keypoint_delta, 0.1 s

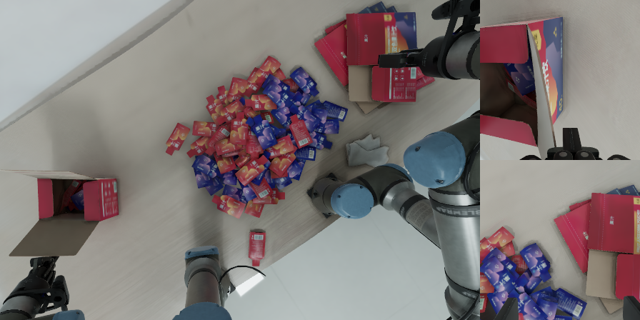R 384 560 281, -6 89 45, 99 0 13, 87. L -594 766 -271, -25 89 37, -2 37 -93, 1. Camera 999, 0 100 5, 100 0 0

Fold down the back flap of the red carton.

R500500500496500499505500500 L500491513500498505500502497
